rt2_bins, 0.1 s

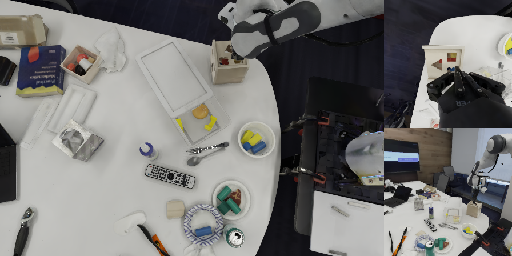R 509 -306 182, 0 0 -100, -28 96 0, 0. Camera 569 233 992, 5 -26 -96, -98 -20 0

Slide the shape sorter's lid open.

0 128 128 124 128 128 128 254
